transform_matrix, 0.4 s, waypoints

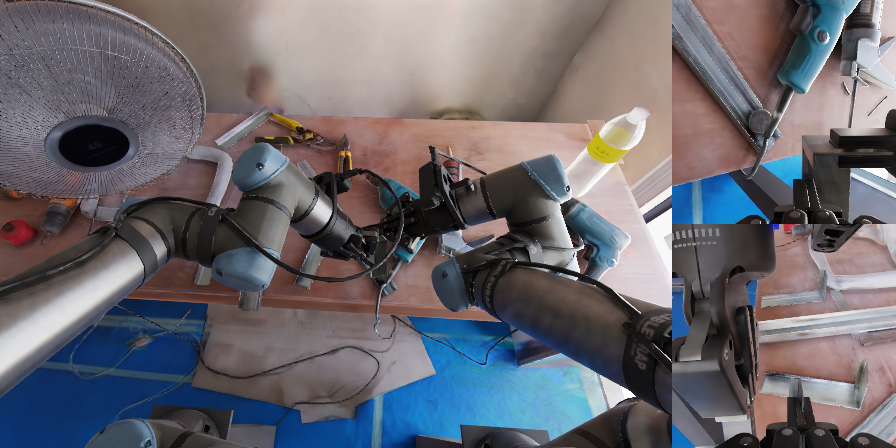R 400 -44 183, 0 83 -56, 100 -5 -8, 2. L 355 -36 152, -2 -56 -83, 0 -83 56, 1. Camera 73 -3 764, 50 5 -86, 6 -100 -3
right matrix: 0.094 0.996 0.002 0.400 0.553 -0.054 0.831 -0.044 0.828 -0.077 -0.556 0.183; gripper: 0.002
left matrix: 1.000 -0.001 -0.025 0.355 -0.014 -0.828 -0.560 -0.036 -0.020 0.561 -0.828 0.152; gripper: 0.001

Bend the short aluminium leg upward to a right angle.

right matrix: -0.030 1.000 0.004 0.394 0.559 0.014 0.829 -0.045 0.829 0.027 -0.559 0.182
left matrix: 1.000 -0.002 -0.023 0.355 -0.014 -0.828 -0.560 -0.036 -0.018 0.561 -0.828 0.152; gripper: 0.000
